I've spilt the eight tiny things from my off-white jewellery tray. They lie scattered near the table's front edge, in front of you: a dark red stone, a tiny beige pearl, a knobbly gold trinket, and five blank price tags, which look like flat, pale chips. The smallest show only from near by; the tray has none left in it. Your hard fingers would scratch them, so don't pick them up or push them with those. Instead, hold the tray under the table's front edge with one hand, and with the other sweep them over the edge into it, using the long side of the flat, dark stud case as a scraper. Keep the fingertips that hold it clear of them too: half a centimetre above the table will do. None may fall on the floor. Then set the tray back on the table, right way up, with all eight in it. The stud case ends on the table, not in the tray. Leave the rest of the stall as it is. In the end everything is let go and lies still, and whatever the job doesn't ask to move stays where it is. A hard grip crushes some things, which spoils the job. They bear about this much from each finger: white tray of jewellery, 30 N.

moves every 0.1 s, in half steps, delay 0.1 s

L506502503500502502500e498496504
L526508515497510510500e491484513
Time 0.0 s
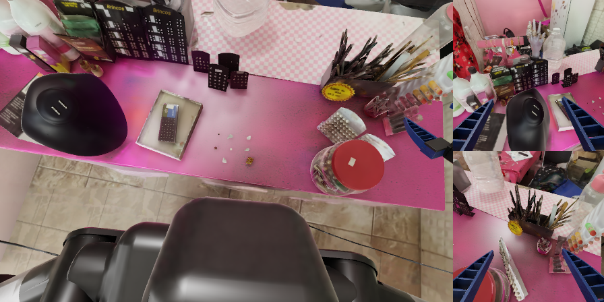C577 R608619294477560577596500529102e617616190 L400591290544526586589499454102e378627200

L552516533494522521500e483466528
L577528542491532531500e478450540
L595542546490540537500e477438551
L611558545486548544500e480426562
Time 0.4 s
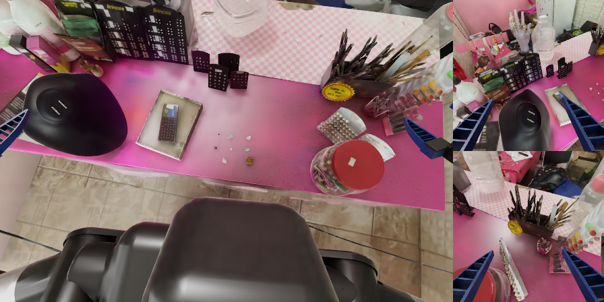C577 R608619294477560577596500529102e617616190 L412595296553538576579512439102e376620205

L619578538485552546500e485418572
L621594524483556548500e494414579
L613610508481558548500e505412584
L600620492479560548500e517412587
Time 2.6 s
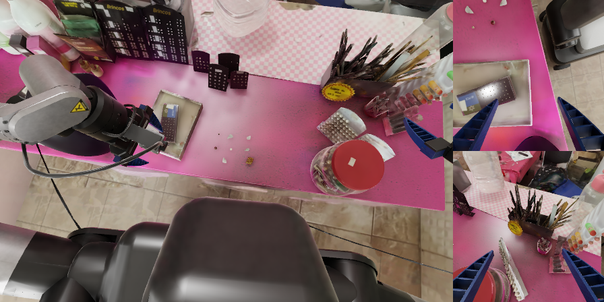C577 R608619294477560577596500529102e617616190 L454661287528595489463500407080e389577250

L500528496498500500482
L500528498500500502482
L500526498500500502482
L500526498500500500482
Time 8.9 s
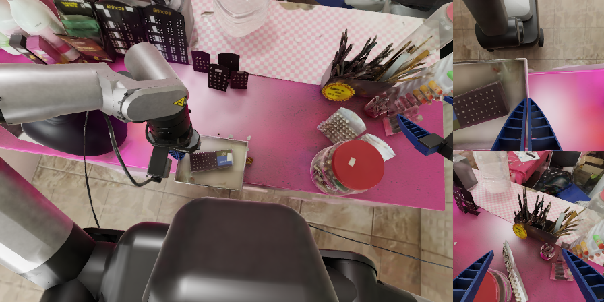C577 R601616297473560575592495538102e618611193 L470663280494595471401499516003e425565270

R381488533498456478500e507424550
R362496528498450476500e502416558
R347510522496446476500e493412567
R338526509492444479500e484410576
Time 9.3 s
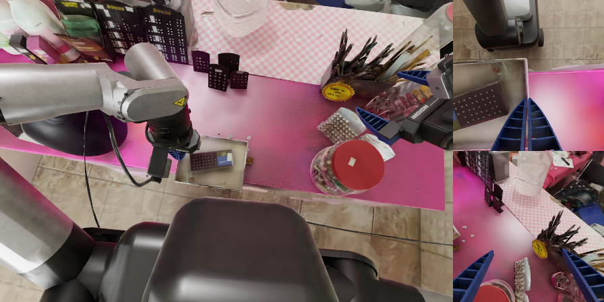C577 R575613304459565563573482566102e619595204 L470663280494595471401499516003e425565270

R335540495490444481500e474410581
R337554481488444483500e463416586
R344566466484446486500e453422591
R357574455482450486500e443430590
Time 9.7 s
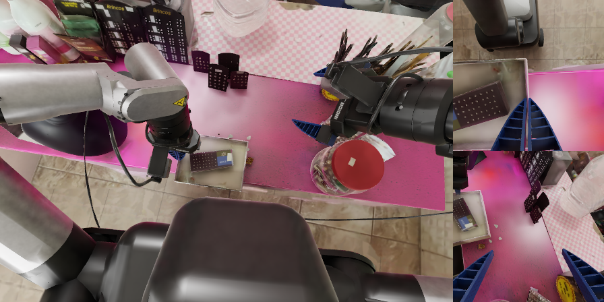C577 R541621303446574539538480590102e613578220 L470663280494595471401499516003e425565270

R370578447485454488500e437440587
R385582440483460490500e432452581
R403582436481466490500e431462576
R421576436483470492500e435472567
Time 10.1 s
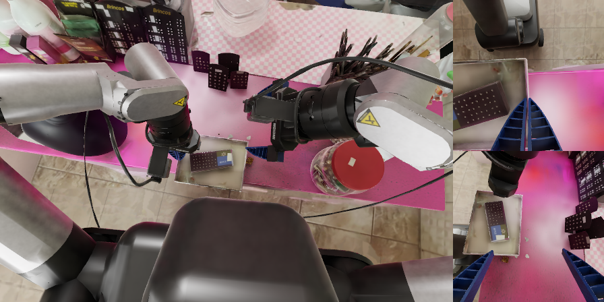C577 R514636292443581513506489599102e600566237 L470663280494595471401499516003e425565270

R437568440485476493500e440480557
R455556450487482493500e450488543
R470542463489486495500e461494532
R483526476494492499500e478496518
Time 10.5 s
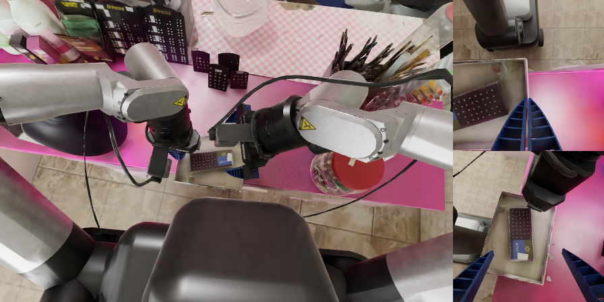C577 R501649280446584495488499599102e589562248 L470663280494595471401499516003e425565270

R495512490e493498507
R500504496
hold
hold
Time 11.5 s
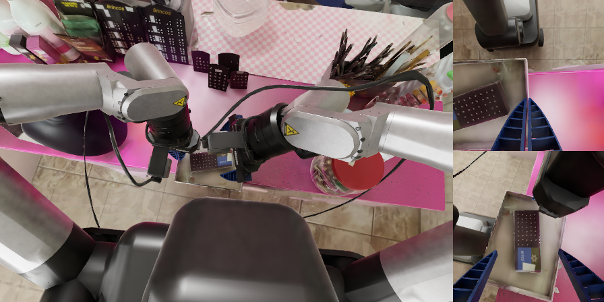C577 R499654279447584493488500599088e585562251 L470663280494595471401499516002e425565270

R500528496500500500491
R502526496500500500491
R502526498498500500494
R502522498
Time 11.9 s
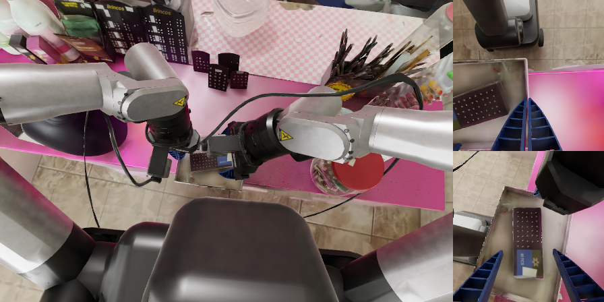C577 R498659279447584493487500599074e584563254 L470663280494595471401499516002e425565270

R502518500
R502510500500500498493
R502506498500500498493
R502502500500500500486
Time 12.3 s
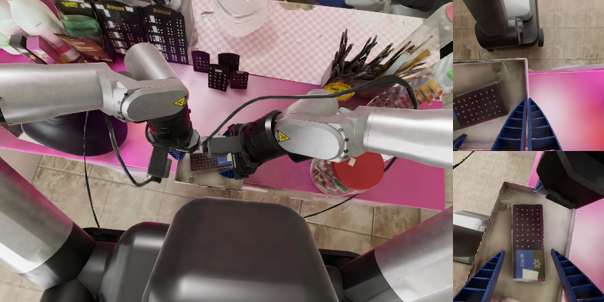C577 R498661279447584493487500599068e583564255 L470663280494595471401499516002e425565270

R500500500500500500486
R500500500500500500486
R500500500500500500486
R500500500500500500489
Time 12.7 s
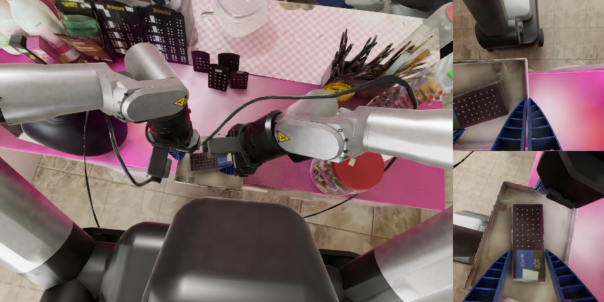C577 R498661279447584493488500599049e583564255 L470663280494595471401499516002e425565270

R500500500500500500492
R500500500500500500493
R500500500500500500493
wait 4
R500488500
R500476500
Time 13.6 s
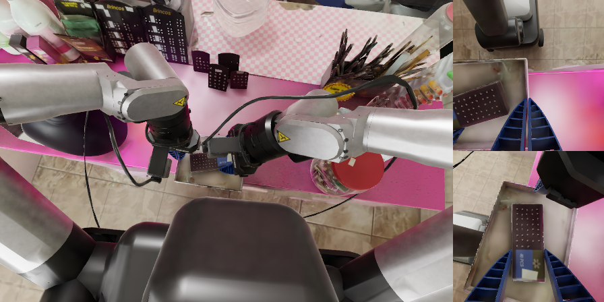C577 R499661279447584493487501599047e583564255 L470663280494595471401499516002e425565270

R503468508
R509466513
R514466517
R514466519
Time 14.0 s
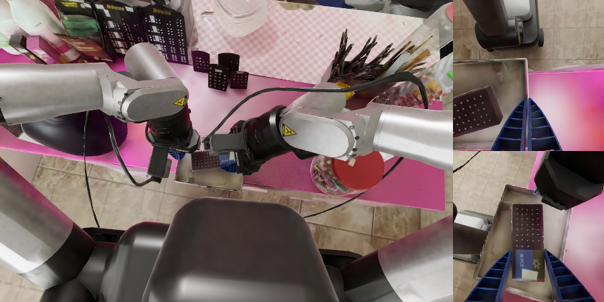C577 R500656279447585492487501599047e585563253 L470663280494595471401499516002e425565270

R507478513
R501490508
hold
R498496502
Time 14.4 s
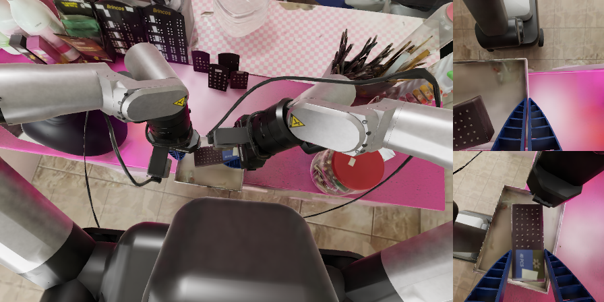C577 R502653281447585493487501599047e587563251 L470663280494595471401499516002e425565270

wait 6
R503502510502502500490 L499500488496498500498
R506504521502506500490 L499502474492498501498
R508504523502506500490 L499502474492500501498
R510506523500506500490 L499500474492500501498
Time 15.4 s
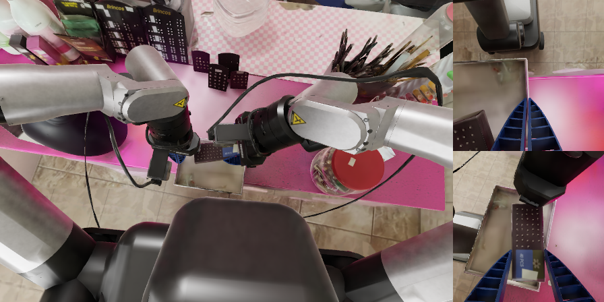C577 R502652284447584495489499599047e587563251 L470663277494594468401499515002e425565270

R511508525500508500490 L499500472490500501498
R510508521500508500490 L499500474492500501498
R508508521500506500490 L499502474492500501498
R511508525500508498490 L499502470490500501498
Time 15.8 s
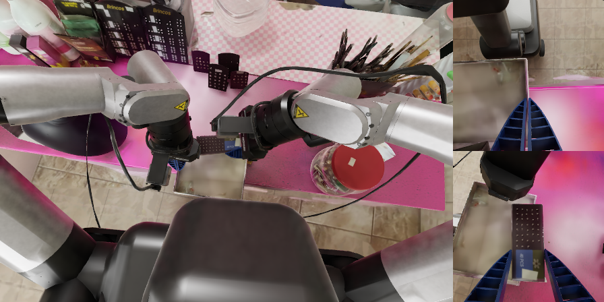C577 R504653288446584498494499600047e587564251 L470663272494592462401500515002e425565271

R510508523500506498490 L499500474492500503498
R508510521500506500490 L499500474492500503498
R508512523500508500490 L501502470492502501498
R508512519500506500490 L499502474492500501498
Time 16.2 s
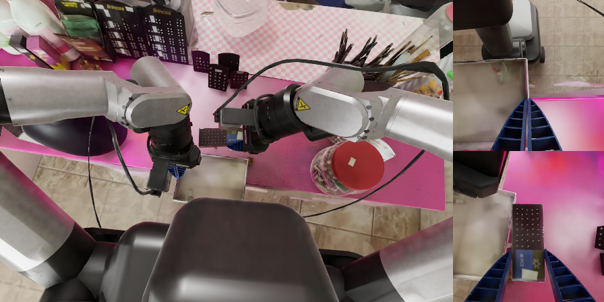C577 R505654293446584501498498600047e587565252 L470663266493590457401499515002e425566271

R508514519500506498490 L500504476494500501498
R508516521500506498490 L499506472
R508514519 L501504474496500500498
R508516519500504500490 L501502476
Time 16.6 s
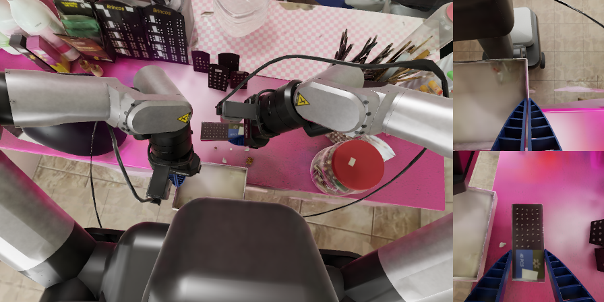C577 R506656297446584503502498600047e586565254 L470664261492588453401499515002e425566271

R506518519500506500490 L501506474496500500498
R506516516 L500506476e492508505
R506518516498504498490 L501506476496500500498e492510505
R506520519 L501504472
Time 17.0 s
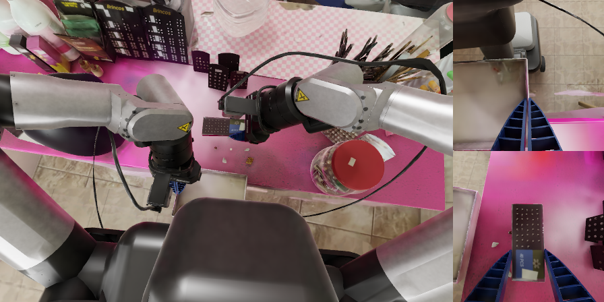C577 R507658301446584505505498600047e586567256 L470665256491587451401499515003e425567272

R506520516500504500490 L501504476
R505520514500506500490 L502508478498500500498
R505522514 L502514478496500500498
R505520514498504498490 L500514482
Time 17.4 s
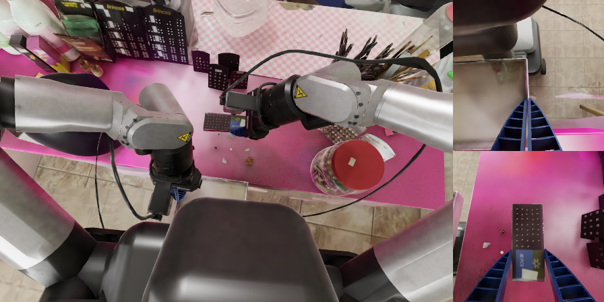C577 R508661304446584506508498600047e585568257 L470666252491586450401499515003e425567272

R506518516 L501520490
R506520517500504500490 L502526496e499518514
R503518514 L500524496e497518514
R503520510498504500490 L504524496502500498498
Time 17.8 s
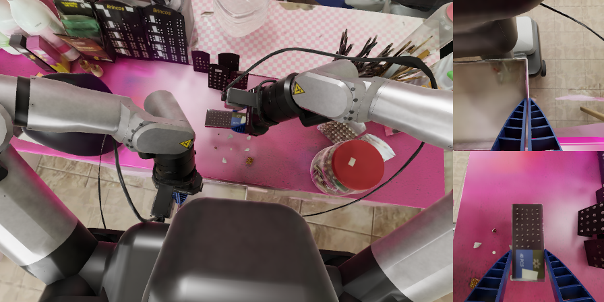C577 R508664308447584507510498599047e584570260 L470670250491586449401499515003e426569274

R503522510 L502528498
R503520508 L500524496
R503518506 L500524498
R500520504 L502526498
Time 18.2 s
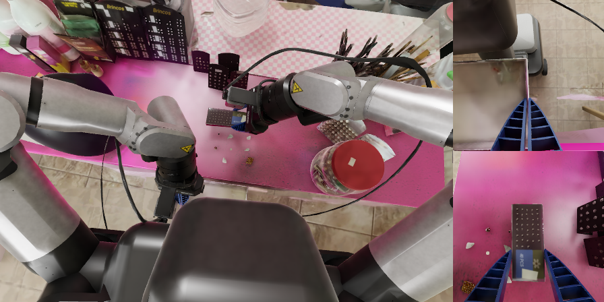C577 R509667310447584508512498599047e584572261 L471675250492586450401500515003e427572277

R500518502 L502524498
R500510500 L502524500502500500498e497524514
R500504500 L502528502e496528517
L504522498
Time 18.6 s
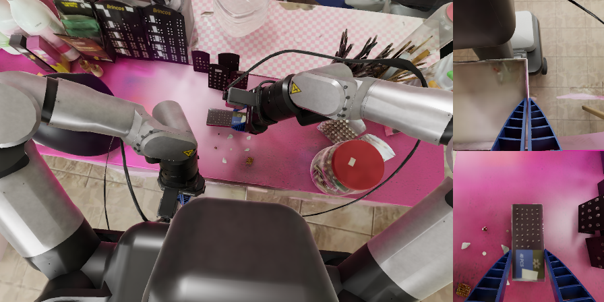C577 R509669310447584508512499599047e584573262 L471681250492587451401499516003e429576279

L504522498
L502522500
L502522500502500500498
L502516502
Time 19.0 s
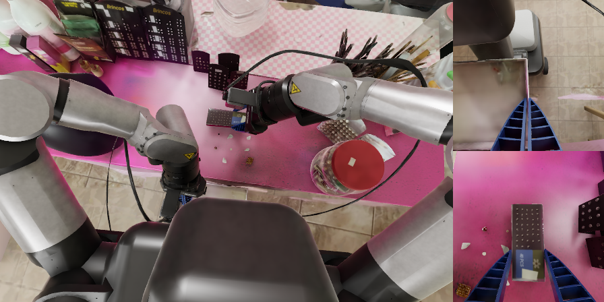C577 R509669310447584508512499599047e583573262 L472685250492587451401500516003e429579281

L503510506e489522509
L503506512e487524509
L507504513
L505504512
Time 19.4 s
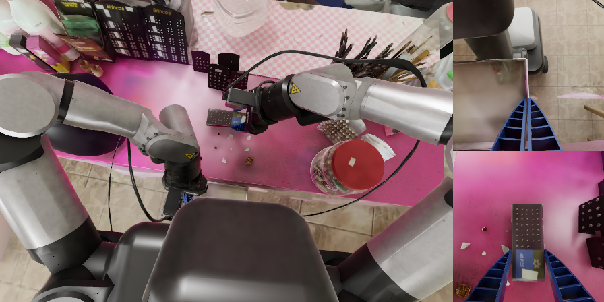C577 R509670310447584508512499599047e583573263 L472687251492587451401499516003e429582283

L505502510502500500498
L505500510
L505500510e488516505
L503500510e486518505
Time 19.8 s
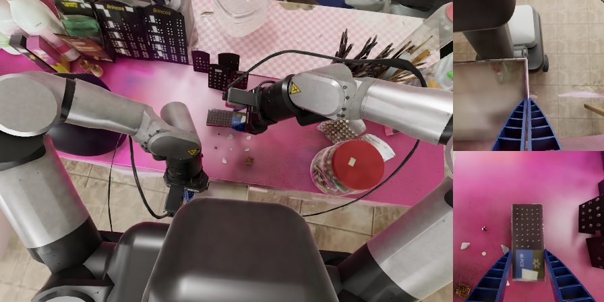C577 R509670310447584508512499599047e583573263 L473687253491587452401499516003e429582283

L505500510
L505500510
L503500508
L503500508
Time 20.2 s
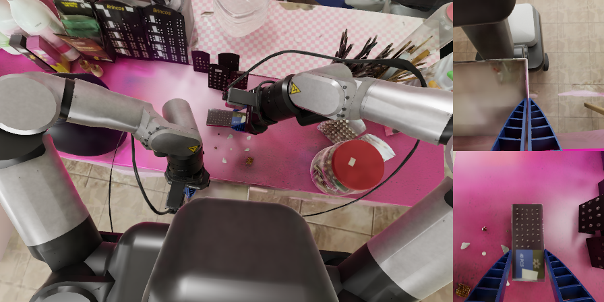C577 R509670310447584508512499599047e583573263 L474687255492587452401499516003e428585284

L505500508
L505500508502500500498e490514503
L503500508e488516503
L505500508
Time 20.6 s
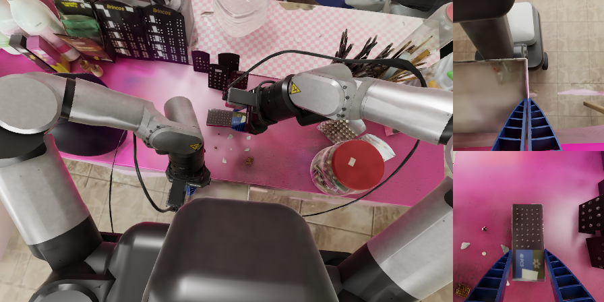C577 R509670310447584508512499599047e583573263 L474687257491588453401499516003e428586284

L503500506
hold
hold
hold
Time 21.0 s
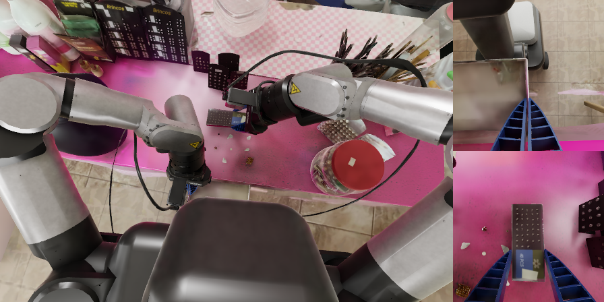C577 R509670310447584508512499599047e583574263 L474687257492588453401499515003e427587285

R498510500500500500506
R498520502
R498524500
R498524502500498500500
R500520502
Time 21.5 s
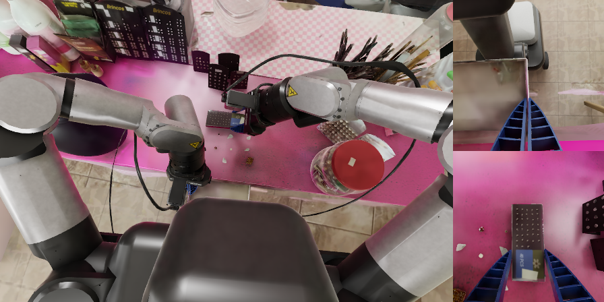C577 R508673310447584507511499599047e583575264 L475687257492588453401499516003e427587285

R500516502
R500512502
R500512502
R499508492
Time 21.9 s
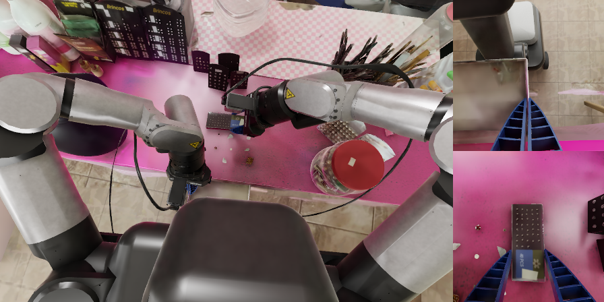C577 R508676310446584507511499599047e583577265 L475687257492588453401499516003e427587285

R500504480
R501504468
R501504468
R501504468
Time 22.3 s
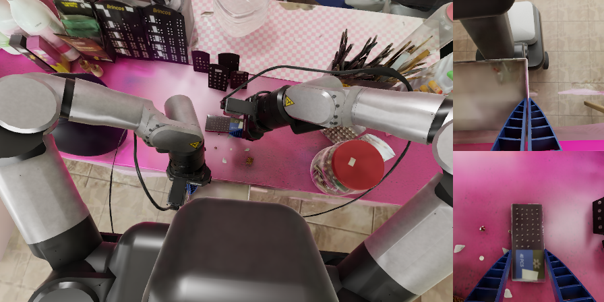C577 R507677307446584508511498599047e583576264 L475687258492588453401499516003e427587285

R503504468
R503504468
R503502468
R500502466
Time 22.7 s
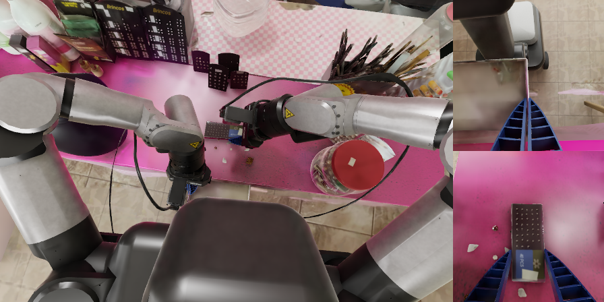C577 R507677302446584508511498599047e583573263 L475687258492588453401499516003e427587285

R501504468
R501502470
R503502468
R501502468
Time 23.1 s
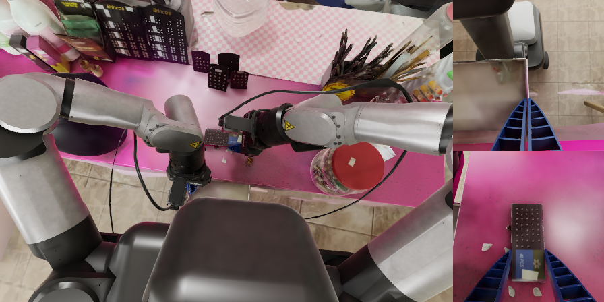C577 R506677296446584508511498599047e583571261 L475687258492588453401499516003e427587285

R501502470
R501502470
R501502470
R501502470
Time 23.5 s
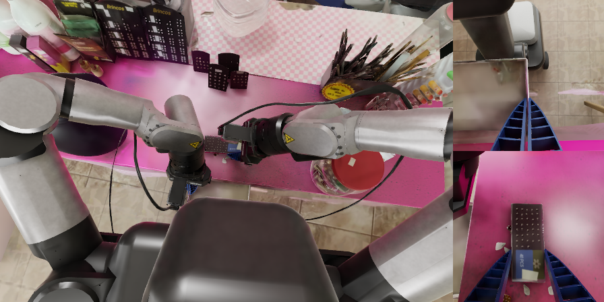C577 R506677290446584508511498599047e582568259 L475687258492588453401499516003e427587285

R501502470
R501502468
R501502468
R501502470500502498500
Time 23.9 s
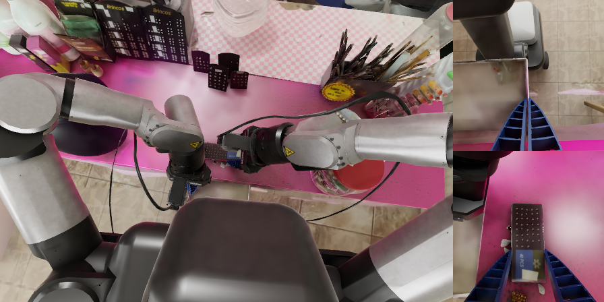C577 R505677285446584508511498599047e581565258 L475687258492588453401499516003e427587285

R501502470
R503502470500502498500
R503502470
R503502470498504498500
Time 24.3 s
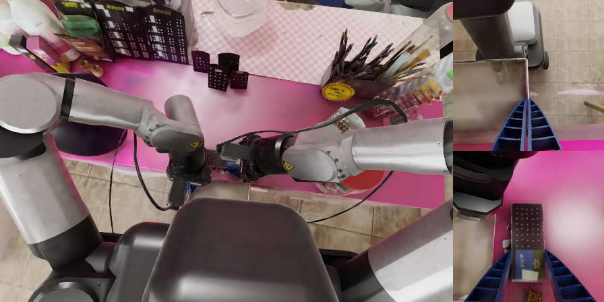C577 R505677280447584509513498599047e578562257 L475687258492588453401499516003e427587285

R503502470
R503502470
R503502470500504498500
R501502470
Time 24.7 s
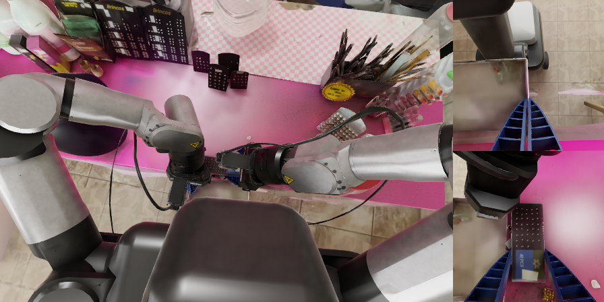C577 R505677274447584511516498599047e575559255 L475687258492588453401499516003e427587285

R503502470498502498500
R504492481
R503482492
R506474501
